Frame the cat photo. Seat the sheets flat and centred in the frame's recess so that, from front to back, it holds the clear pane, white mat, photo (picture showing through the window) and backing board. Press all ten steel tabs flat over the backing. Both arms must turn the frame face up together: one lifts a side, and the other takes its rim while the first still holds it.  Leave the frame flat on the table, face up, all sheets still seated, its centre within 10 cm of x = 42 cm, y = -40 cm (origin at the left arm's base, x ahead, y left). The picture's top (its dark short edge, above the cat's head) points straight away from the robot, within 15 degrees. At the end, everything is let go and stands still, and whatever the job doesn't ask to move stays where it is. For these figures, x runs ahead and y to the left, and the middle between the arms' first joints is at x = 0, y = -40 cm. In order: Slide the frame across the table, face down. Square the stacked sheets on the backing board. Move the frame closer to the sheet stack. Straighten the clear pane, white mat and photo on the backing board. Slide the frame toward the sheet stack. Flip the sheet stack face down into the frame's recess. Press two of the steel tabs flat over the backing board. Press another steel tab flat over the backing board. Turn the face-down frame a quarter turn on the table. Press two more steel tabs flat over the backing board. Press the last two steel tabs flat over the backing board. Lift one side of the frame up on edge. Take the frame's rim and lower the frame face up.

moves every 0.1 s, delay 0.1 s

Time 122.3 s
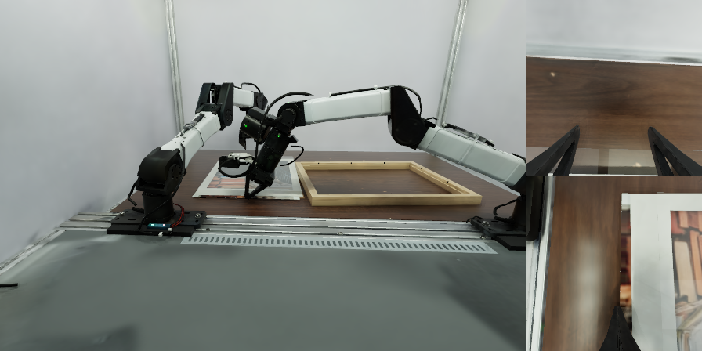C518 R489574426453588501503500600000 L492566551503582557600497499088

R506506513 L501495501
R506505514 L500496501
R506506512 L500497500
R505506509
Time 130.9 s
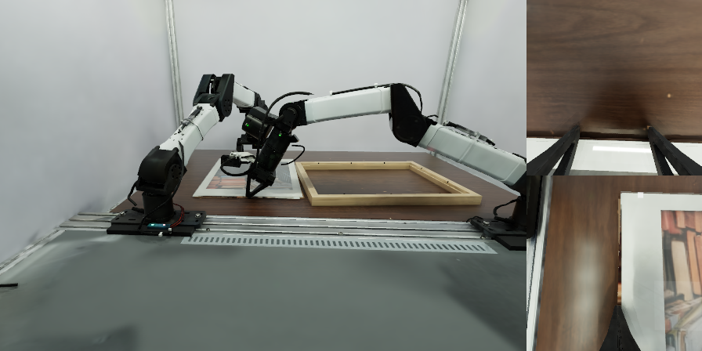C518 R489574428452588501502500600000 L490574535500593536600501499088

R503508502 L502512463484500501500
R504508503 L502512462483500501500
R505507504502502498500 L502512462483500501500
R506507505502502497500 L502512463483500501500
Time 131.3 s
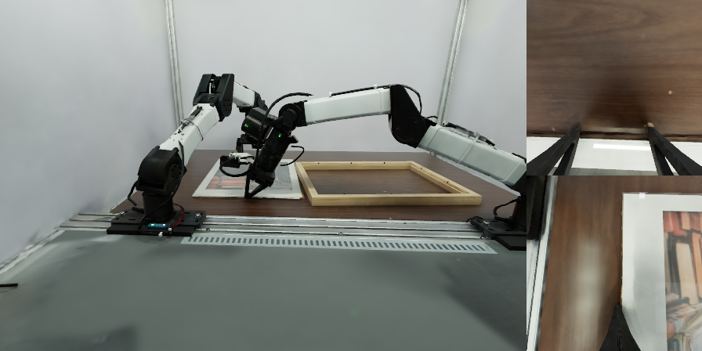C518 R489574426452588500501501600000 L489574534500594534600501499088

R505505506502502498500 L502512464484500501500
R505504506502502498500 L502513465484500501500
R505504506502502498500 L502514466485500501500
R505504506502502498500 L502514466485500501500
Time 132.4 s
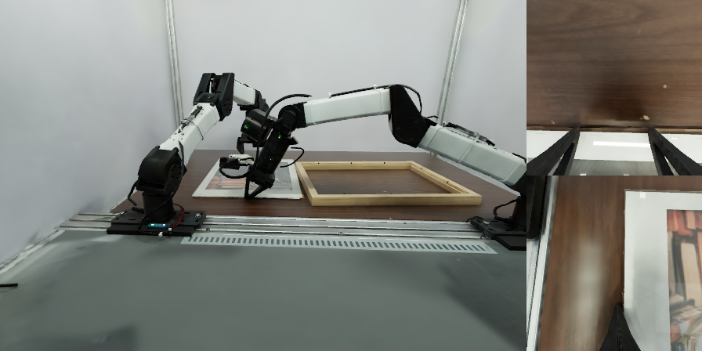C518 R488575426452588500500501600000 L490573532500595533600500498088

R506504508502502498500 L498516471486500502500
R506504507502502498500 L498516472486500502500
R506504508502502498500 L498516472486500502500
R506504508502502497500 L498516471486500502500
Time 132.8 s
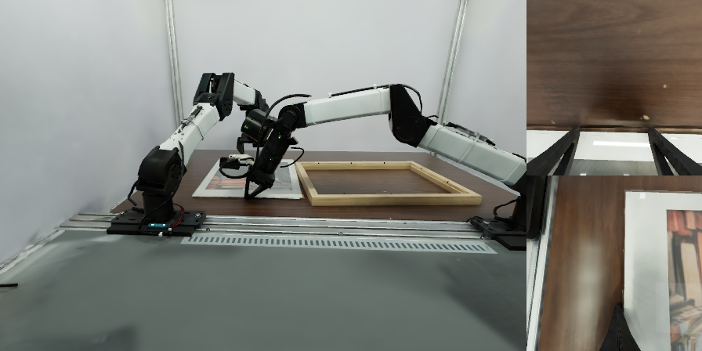C518 R488575426452588500500501600000 L490572532500595533600500498088

R506504508502502497500 L498516472487500502500
R506504508502502497500 L498516472487500502500
R506503508502502498500 L497516473487500502500
R506503509502503498500 L497516473487499502500
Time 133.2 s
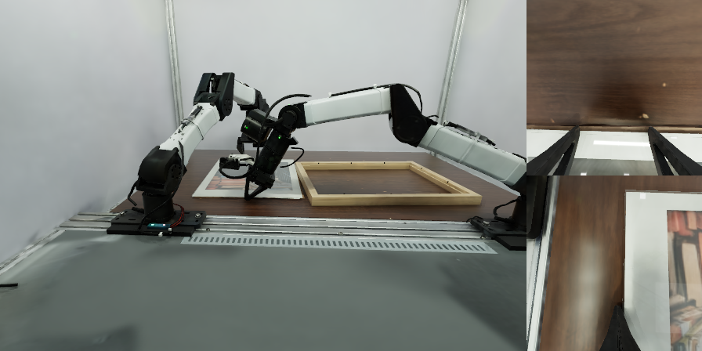C518 R488575426452588499500501600000 L491572532500595532600500498088

R506504509502503498500 L497517473487499502500
R506503509502502498500 L497517473487499502500
R506503509502502498500 L497516474487499502500
R506504509501502498500 L497517473487499502500
R506503508502502498500 L497517473487499502500
R506503508502502498500 L497517473487499502500
R500500500500500500500 L500500500500500500500
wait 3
R500500497 L500501504
R500500494 L500501508
R500498490 L501499513502500499500
R500496486 L497502525507500500500
R501491481 L490495533512498501500
R502486479 L489489537514498500500
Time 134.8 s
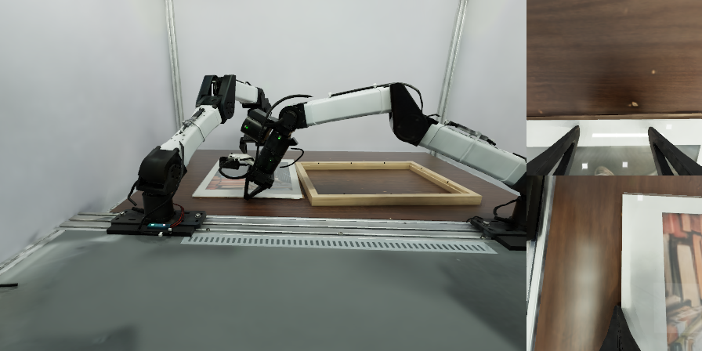C518 R488575427451587502501498600000 L494572528504597526600497496088

R502476479 L489480538515498500500
R502467480497499499500 L488472538516498500500
R502467481497499499500 L487474537516498501500
R497469480496498502500 L485482533514497503500
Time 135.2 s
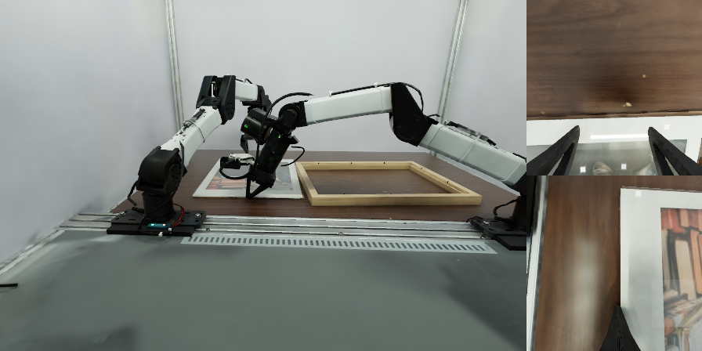C518 R490572428454589505503495600000 L495568530506596528600495496088

R495477478495497503500 L484487532513497503500
R495482476494497503500 L484486533514497503500
R492481476494497505500 L484488534514497503500
R491480477494497505500 L484489534514497503500
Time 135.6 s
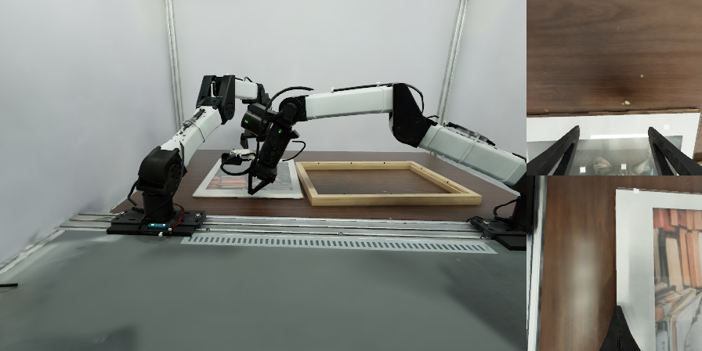C518 R491572428456590507504495600000 L495567529506596528600495496088

R491480478494496505500 L487489532513498502500
R491480480495496505500 L488491530512498502500
R492480486496497506500 L490496523509499502500
R494483494498499505500 L495500514506500502500
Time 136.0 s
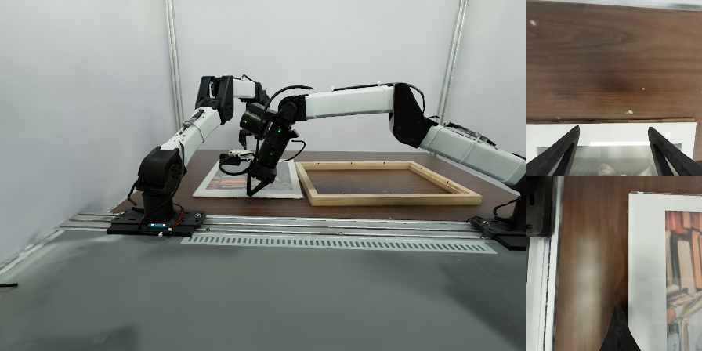C518 R490570422455589501501499600000 L492564536504593536600496498088

R497486501500500504500 L501501506503501501500
R497486504501500504500 L504501501
R497489505501500503500 L504503497
R498494504 L503503496
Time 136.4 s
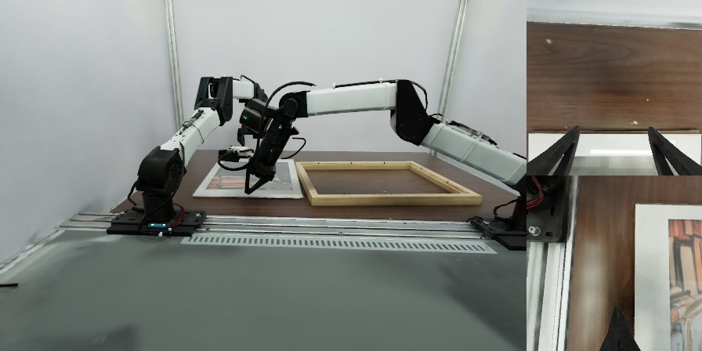C518 R489567421452588500500501600000 L491564539504592540600497498088

R500501504 L502504496
R500502503 L501504496
R500502503 L501503496
R500502502 L501503496
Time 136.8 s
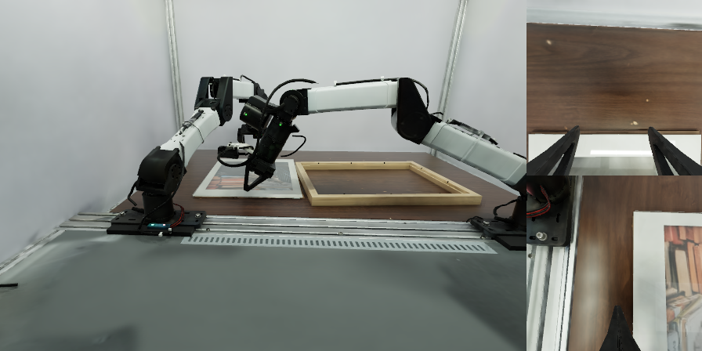C518 R488566421452587500500501600000 L491564539504591540600497498088

R501503501 L501503496
R501502501 L501503496
R501502501 L501503497
R501502501 L501503497
R501502501 L501502498
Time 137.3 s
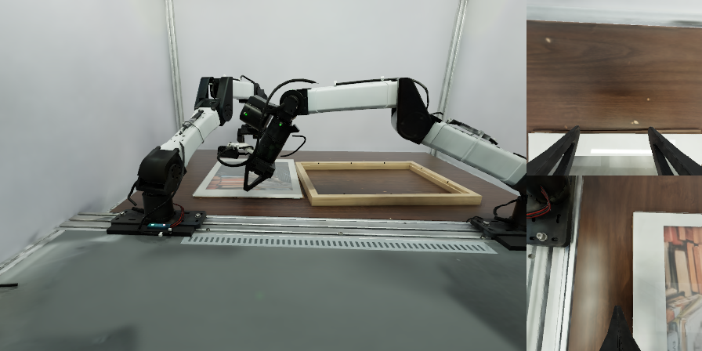C518 R488566421452587500500501600000 L491564538503592539600498498088

R501502501
R501502501 L502497500
R500502501 L502497501
R501502501 L502497501
R501503501 L501497501
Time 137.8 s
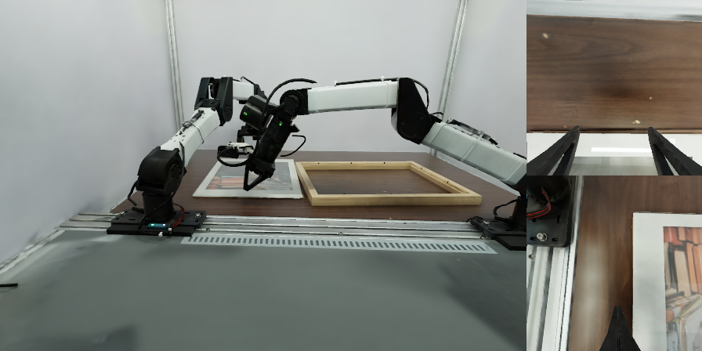C518 R488565421451587500500500600000 L491565537503592538600498498088

R502507500 L501497501
R502508500 L501497501
R502507499 L501497501
R502507500 L501497501
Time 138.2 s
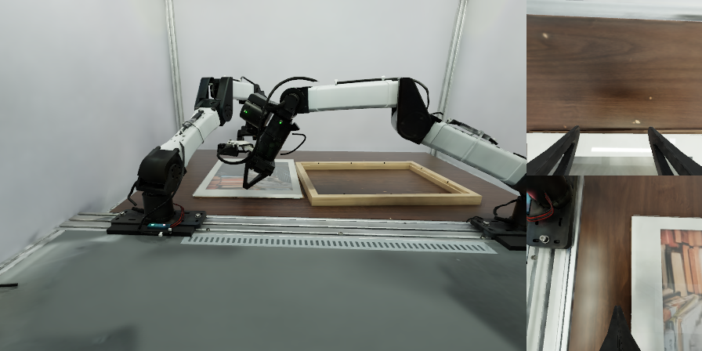C518 R488565421451587500500500600000 L491565537503592538600498498088

R501507500 L501496502
R501507499 L501496502
R501506499 L501496502
R501506499
R501505500 L500502500
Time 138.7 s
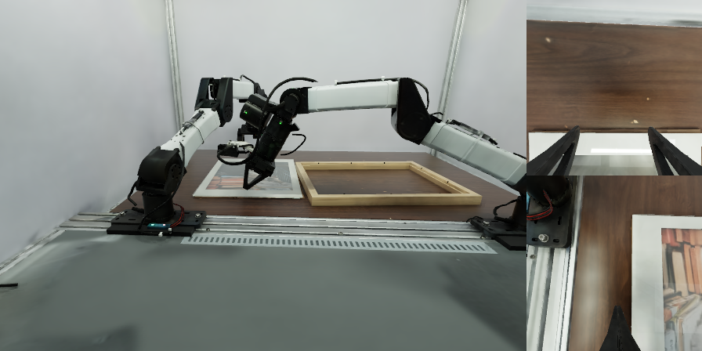C518 R488565421451587500500500600000 L491564538503592539600497498088

R501504499 L499502500
R501503499
R501502500
hold
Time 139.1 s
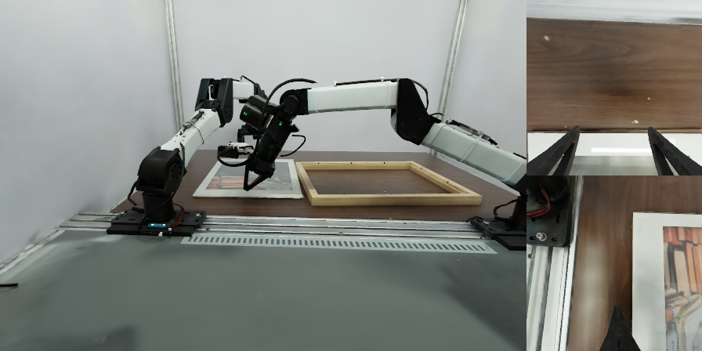C518 R488566421452588500500500600000 L491564538503592538600498498088

hold
hold
R499499500
R498498500
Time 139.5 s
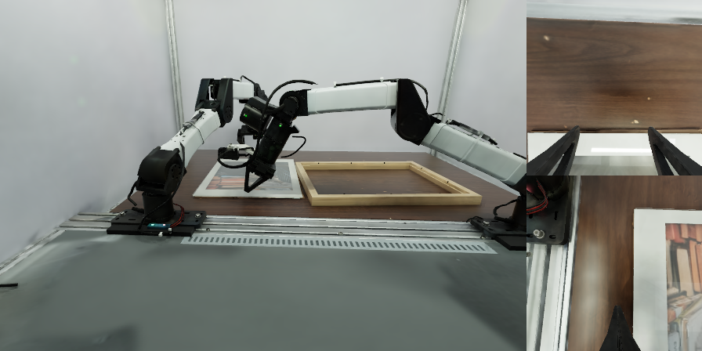C518 R489567421453588500500501600000 L491564538503592538600498498088

R498497500
R498497500
R498497500
R498497500
R498497500
R498497500
R498498500
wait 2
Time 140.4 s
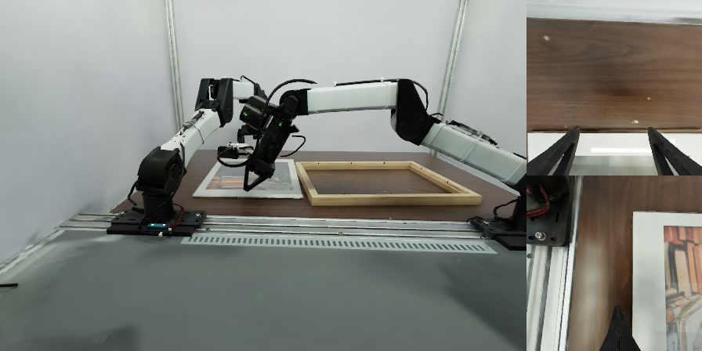C518 R488566421452588500500500600000 L491564538503592538600498498088

hold
hold
hold
hold
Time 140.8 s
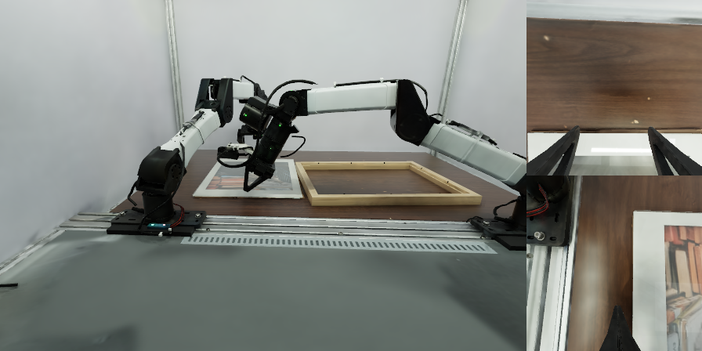C518 R488567421452588500500500600000 L491564538503592538600498498088

hold
R508483501500502500514 L494487491
R515468503500505499506 L489475481501500499500
R529468506499508499506 L482472469
R540466510499512500500 L481459471508500496500
R547465514500515503500 L481458476513499494500
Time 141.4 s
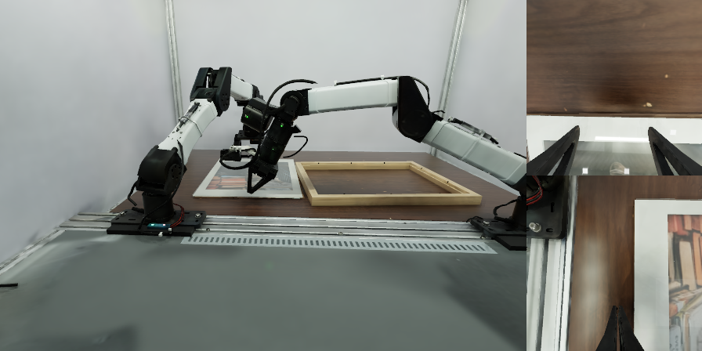C518 R497568421460592499504503600004 L487566525501595530600500498088

R526461517502513508500 L485467489513499495500
R521467518503514510506 L483480488510499495500
R523477515502514508506 L482488485508500496500
R539488513501516504500 L476493472506500497500
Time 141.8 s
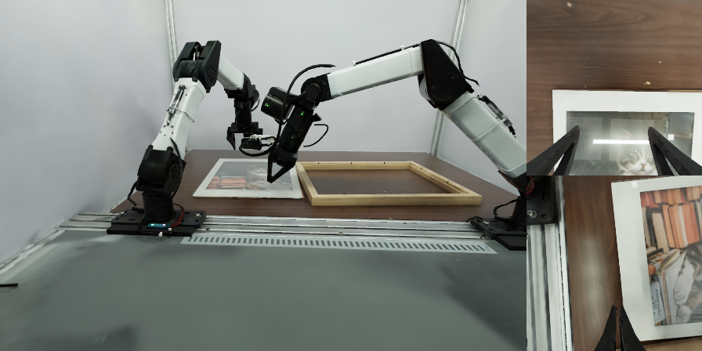C518 R507562425458590505516502599009 L482562518504593537600496499088

R530484512501513504500 L481486480506500497500
R528478515502514506505 L483479483509501497500
R529476516502514507505 L483480482509501496500
R540482514501516505500 L477487470506501497500
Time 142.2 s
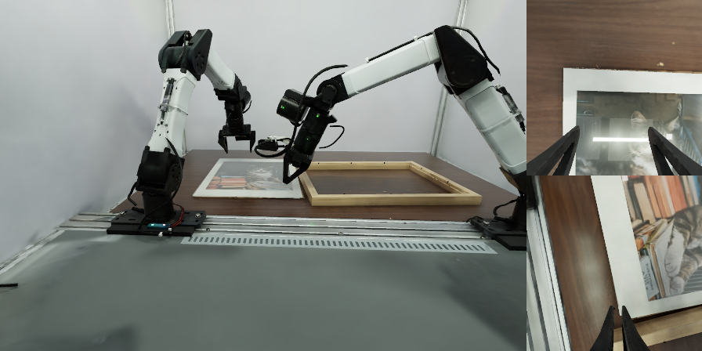C518 R517563428459591509527503596014 L476561508506592539600494500088

R533483512501513504500 L481488478505501498500
R532483513502514505500 L481487480506501498505
R534485512502514504500 L482489478506501498505
R544489512501516503500 L477494467505501498500
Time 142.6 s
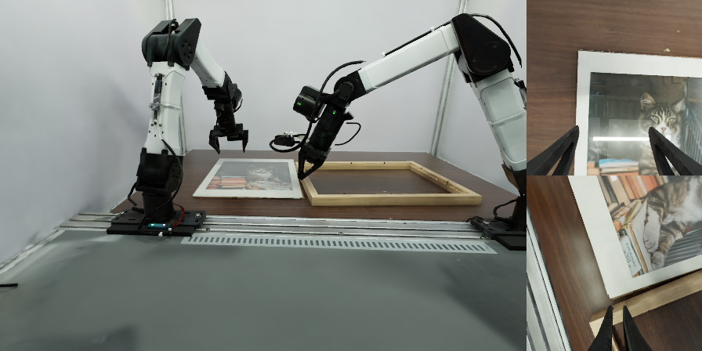C518 R528561431460591513538503592014 L470559499507591541600492500092

R535487511501513503505 L481492475504501498500
R535486513502514504509 L482491479505501498500
R536487512502514503507 L483493479505502498500
R546492511501516502500 L480499470504502498500
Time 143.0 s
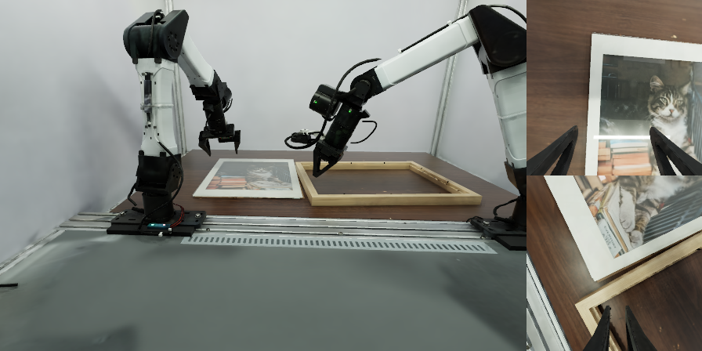C518 R539560435462591517549503587022 L464558489508590543600490501092

R536491510501513502500 L484498477503502499500
R537491511501513502505 L492503490504502499500
R538492511501513502505 L498511501503502499500
R548495510500515501500 L499522501
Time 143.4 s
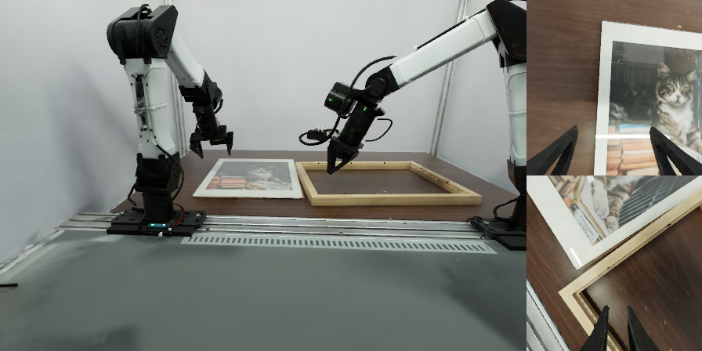C518 R549559438465591521558504581026 L460559483509589545599489501092

R539495508501513501500 L499519501
R538493509501513501505 L499517503
R539496507501513501505 L499514503
R548499507500515500500 L498515502
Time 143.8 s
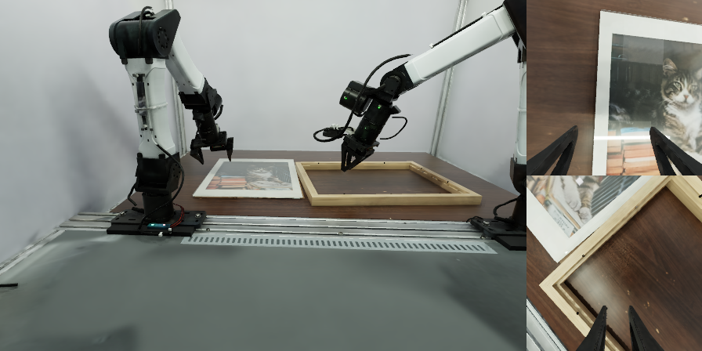C518 R560558442468591525567504574031 L460563483510589545599488501092

R540498506500513500500 L498514501
R540496508501513500505 L498514500
R541498506500513500505 L498514501
R551502505499515498500 L498515501
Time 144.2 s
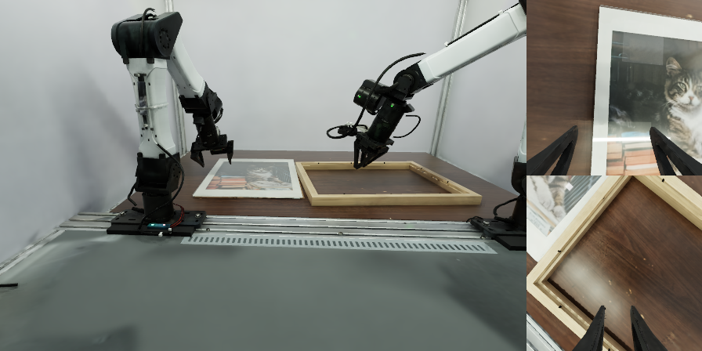C518 R571557445470591528576504565035 L460566483510588546599488501092

R542501503499512499500 L498514500
R542500503499512499500 L498510500
R544502501498512498500 L498507500
R551504501497514497500 L498506500
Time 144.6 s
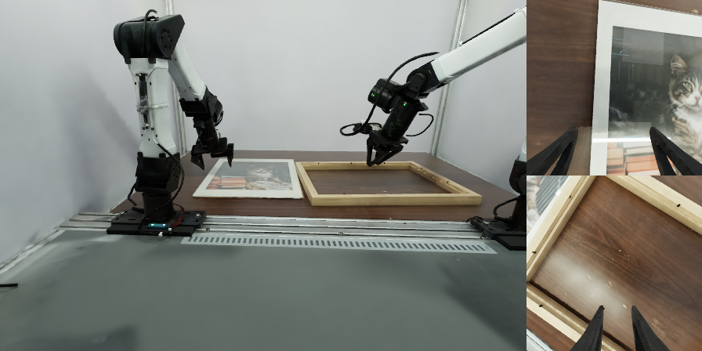C518 R582557450474591532583505555035 L460568483510588546599488501092

R542504499497511498500 L497506499
R541504497497511498509 L497507498
R542505497497511498509 L497506498
R549505498497513498506 L499504499
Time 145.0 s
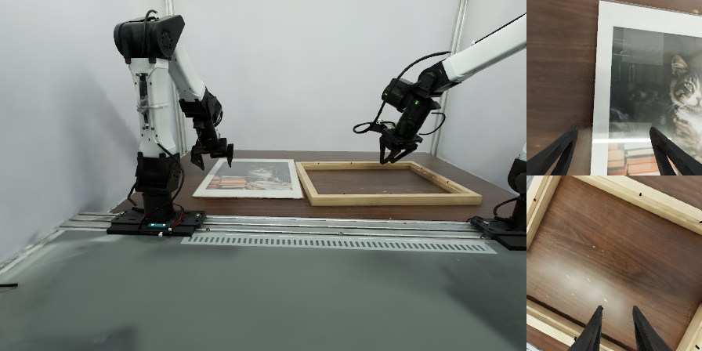C518 R594556453479592534590504544043 L460569483510589545599489500092

R541504496497510498500
R539504495497509498505
R539505495497508498505
R547507496496510498500
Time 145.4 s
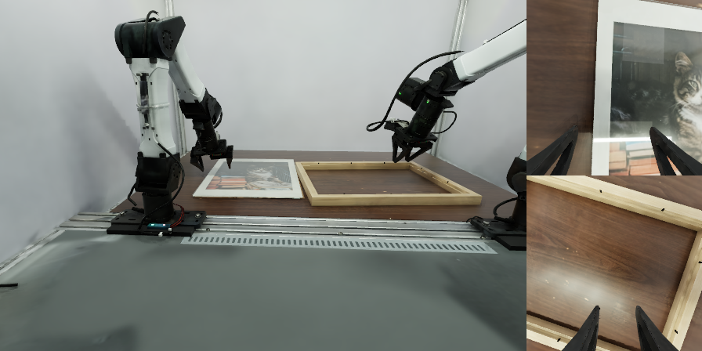C518 R606556457484592536595504531048 L460569483510589545599489500092

R539506494496508498500
R536506494496507498500
R536506494496507498500
R543505496496510499500
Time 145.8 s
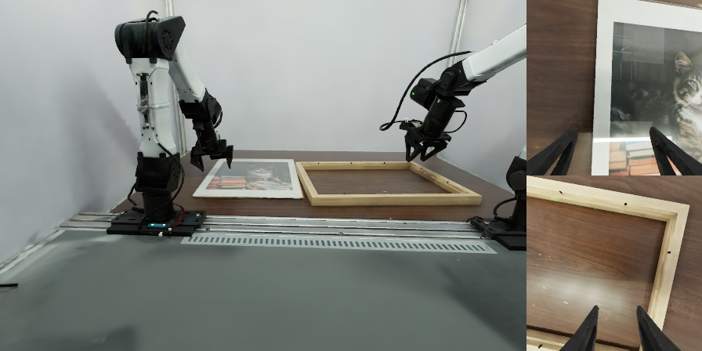C518 R618556460489593536598503520048 L460569483510589545599489500092

R536505495497508499500
R532506495497507499508
R528508496497506499508
R530509497497507499505
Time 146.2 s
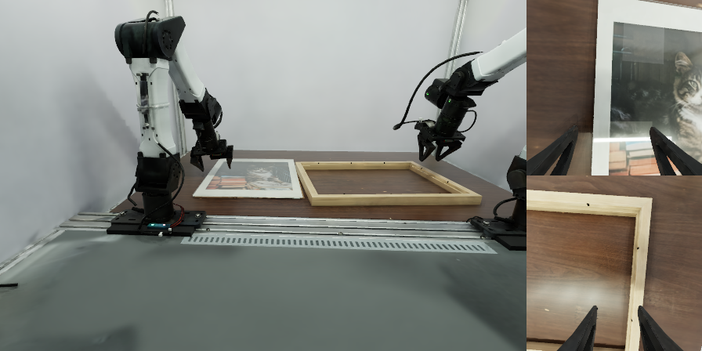C518 R629556462494593537600503509055 L460569483510589545599489500092

R527509497497507499500
R515515496497503500500
R506517495
R502519495
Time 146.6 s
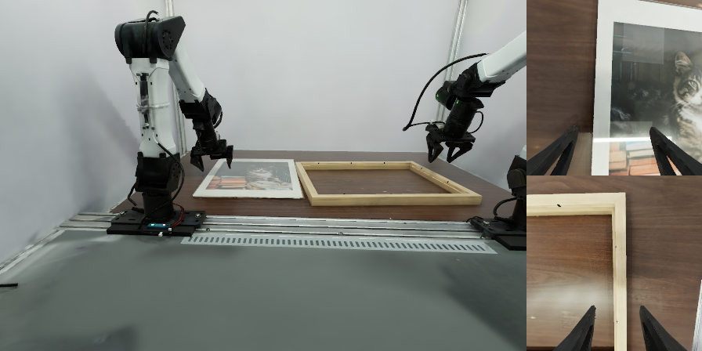C518 R637558463498594535600502501055 L460569483510589545599489500092

R501520494
R500520494
R501519494
R501518494
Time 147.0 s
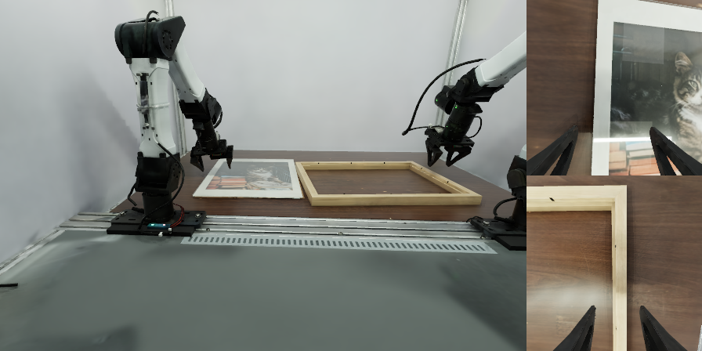C518 R637562463498594535600502502055 L460569483510589545599489500092

R501518494
R500516494
R500513493
R500510493
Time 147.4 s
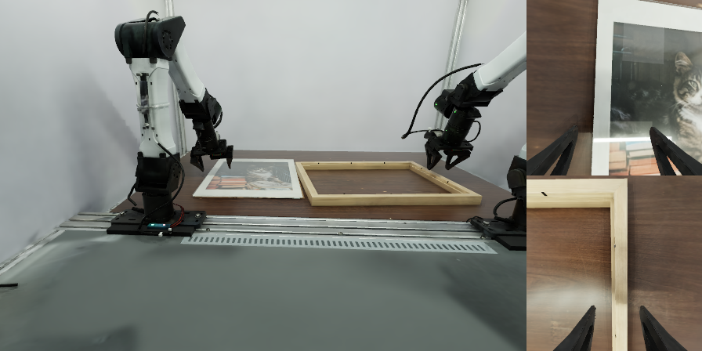C518 R637564463498594535600501502055 L460569483510589545599489500092

R500509492
R500509492
R500509492
R500507492
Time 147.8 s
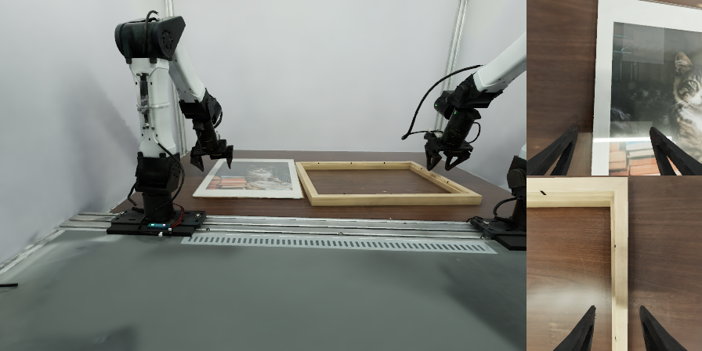C518 R637566462498594535600502502055 L460569483510589545599489500092

R500503496
hold
hold
hold
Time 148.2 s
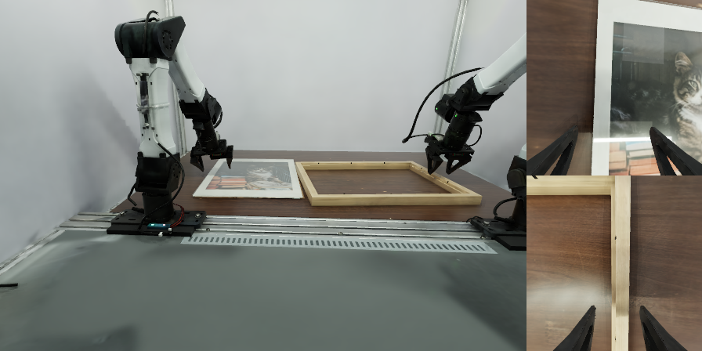C518 R637567461497594534600502503055 L460569483510589545599489500092

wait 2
R502505500500500499500
R503510500500500498500
R503513500
R503513500
R502513501
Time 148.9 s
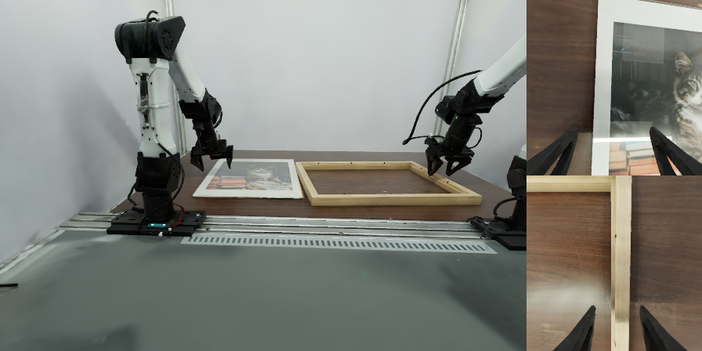C518 R637569461497594534600502503055 L460569483510589545599489500092

R502513501
R502511501
R502511501
R502511501
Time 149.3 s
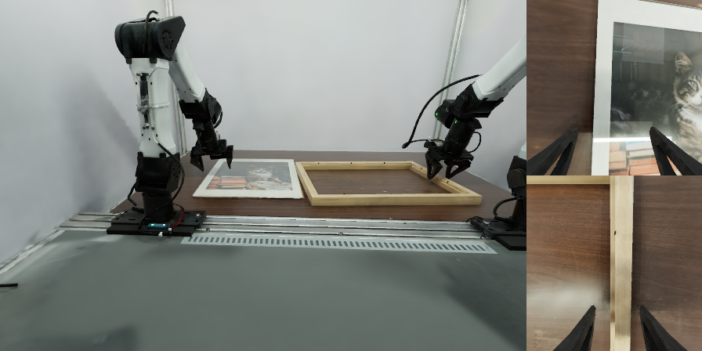C518 R637571461497594535600502503055 L460569483510589545599489500092

R502510501499501498495
R501509500499501498495
R501506500499501498492
R502505500499501498495
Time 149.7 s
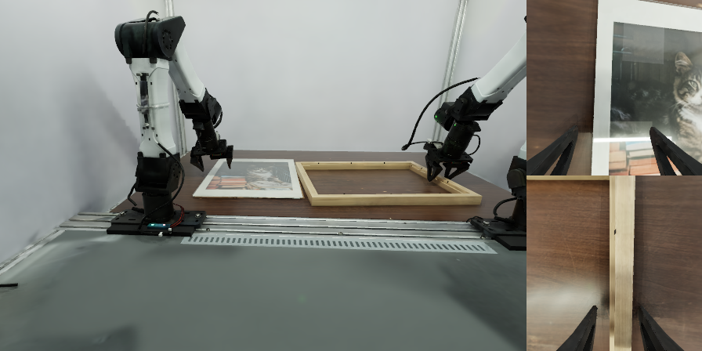C518 R637573461497594535600502503050 L460569483510589545599489500092

R503504500
R503505499
R503504499
R502502500
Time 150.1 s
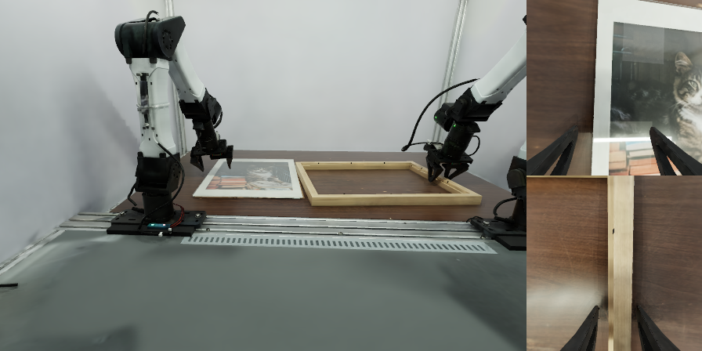C518 R638574461499594534600500503047 L460569483510589545599489500092

R501501500500501500465
R500500500500500500465
R500500500500500500478
R500500500500500500487
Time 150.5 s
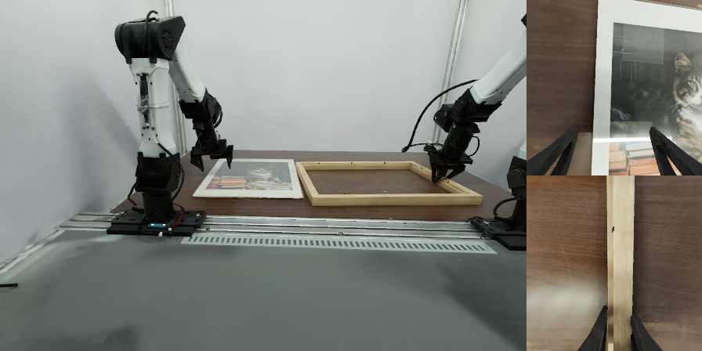C518 R638574461499594534600500503026 L460569483510589545599489500092

R500500500500500500487
R500500500500500500487
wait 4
R500497502501500502490
R501494503502500503490
R501491504502500504490
R500488505503499505490
R498488512503500504490
R495487519503501504490
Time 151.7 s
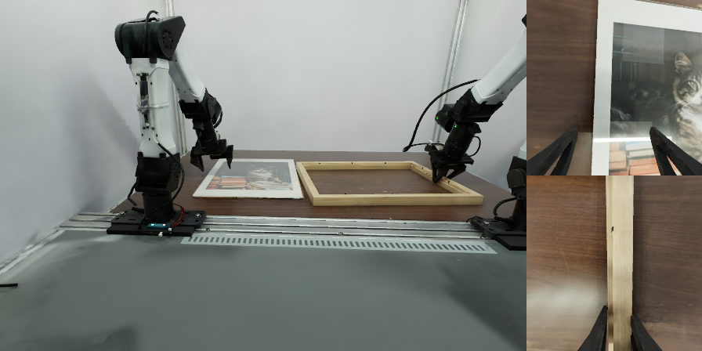C518 R639574461498594534600502502026 L460569483510589545599489500092

R493487528503502503490
R491487534503503504490
R492487530503503504490
R491487526503504504490
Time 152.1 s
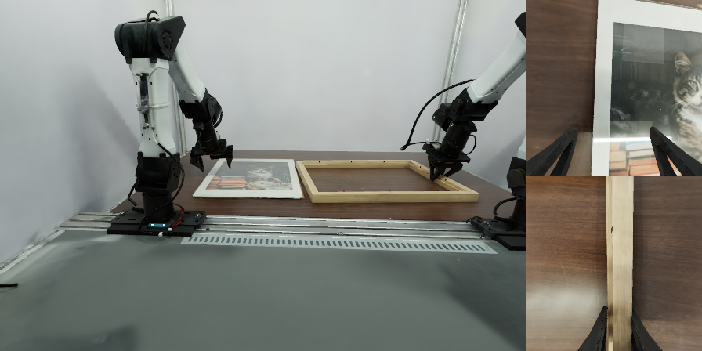C518 R639574467498594534600502501026 L460569483510589545599489500092

R490487524503503504490
R490487523503503504490
R492490518503503503490
R495493512502502502490
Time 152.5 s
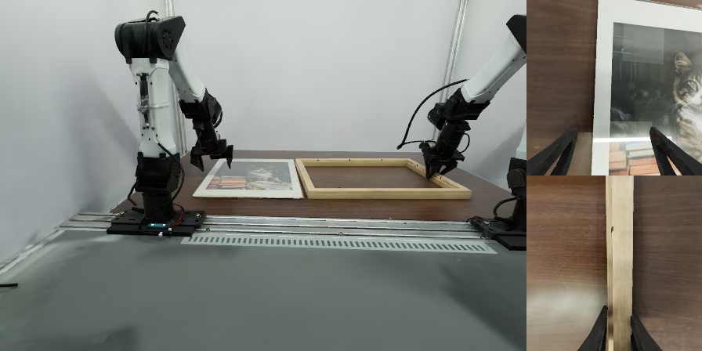C518 R638574471499594534600502499026 L460569483510589545599489500092

R495493509502502502490
R496495508502501501490
R497497507501501499490
R498498506
R498499506
R498500506
R498500506
R498500506
R498500506
R498500506
R498500506
R498500505
